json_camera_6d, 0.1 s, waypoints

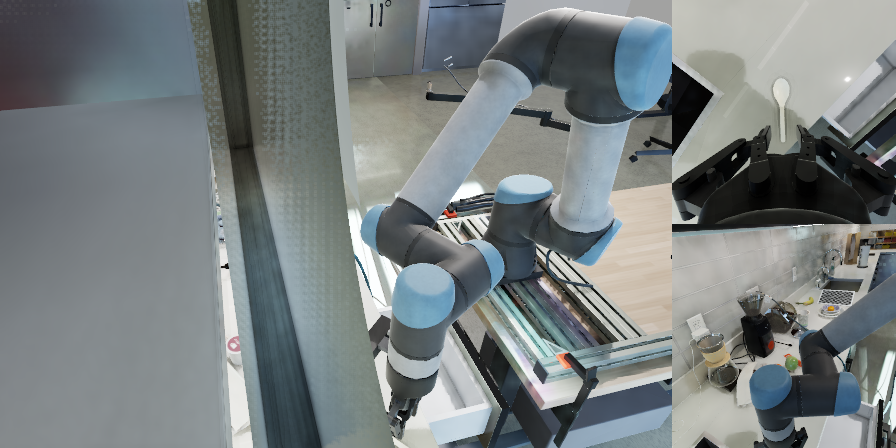R 111 316 736, 0 81 58, 56 -48 67, 40. Camera 774, 0 -81 -58
{"arm": {"position": [0.111, 0.316, 0.736], "rotation": [-0.827, -0.324, 0.459, 0.562, -0.481, 0.673], "gripper": 0.040}}

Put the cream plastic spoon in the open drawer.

{"arm": {"position": [0.109, 0.330, 0.745], "rotation": [-0.825, -0.327, 0.461, 0.565, -0.479, 0.672], "gripper": 0.040}}
